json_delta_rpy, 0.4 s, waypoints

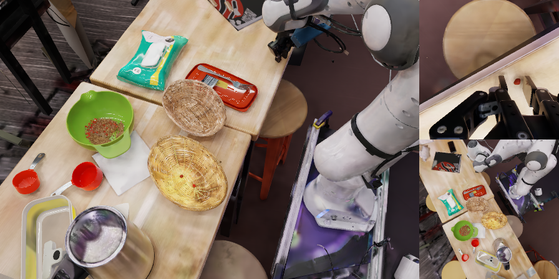R 259 -390 13, 0 -1 -100, 57 82 -1, 26. Camera 215 482 848, 17 -49 -86, -95 -33 -1

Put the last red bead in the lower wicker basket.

{"arm": {"position": {"x": 1.0, "y": 5.6, "z": -5.0}, "rotation": {"roll": 0.2, "pitch": -0.5, "yaw": -0.9}, "grip": 0.00}}
